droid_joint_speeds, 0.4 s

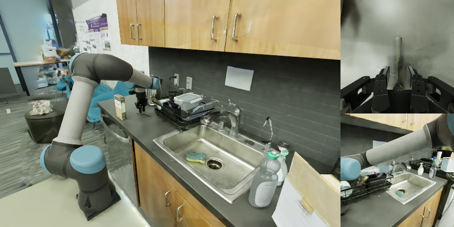R joints -151 -54 78 -113 -90 -80, 553 461 171, 0 -1 -100, 95 32 0, 32. Camera -130 -598 695, 62 67 -41, 73 -68 0

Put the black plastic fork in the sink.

[0.00, 0.03, 0.03, -0.06, 0.00, 0.00, 0.62]
